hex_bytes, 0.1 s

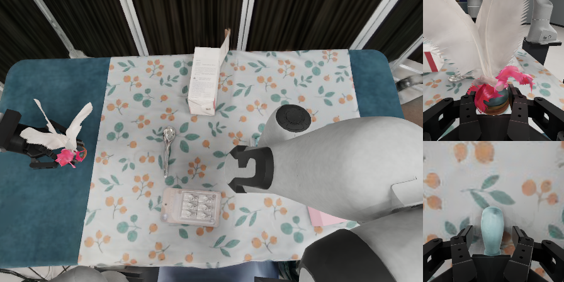R 160 818 240, 0 100 0, -100 0 2, 55. L -370 708 244, 93 32 -16, -17 0 -99, 40. Camera 844, 0 93 36, 100 0 0

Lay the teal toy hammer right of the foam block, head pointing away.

7FE8007FC8008008004BC800800800800800800FFC
